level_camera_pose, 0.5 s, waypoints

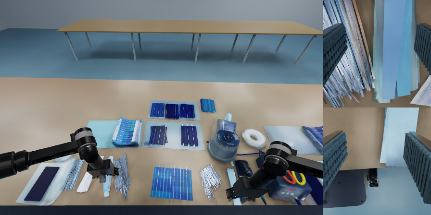R 356 782 196, 0 100 0, 99 0 -11, 49. L -290 790 306, -10 98 15, -98 -7 -16, 58. Base. Camera 839, 0 68 74, 100 0 0
R589695299500600500599500489049 L428698327490598515402493484058 B500500500

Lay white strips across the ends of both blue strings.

R593695298501600500599499489050 L423698327490598515402493484060
